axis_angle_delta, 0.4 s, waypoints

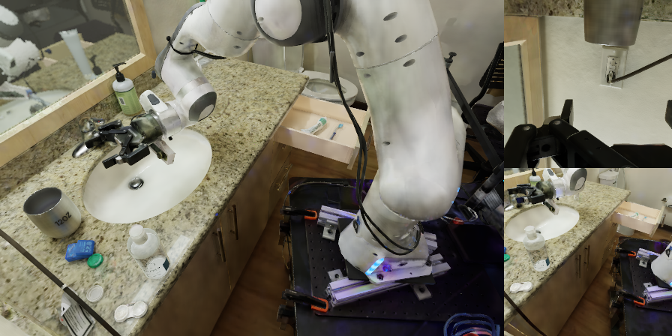R 90 673 154, -76 65 4, -65 -76 -4, 88. Camera -356 276 608, 68 4 -73, 6 -100 0

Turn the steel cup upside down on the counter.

position: -1.1 1.1 -0.8; rotation: -0.61 0.72 0.34 3.1
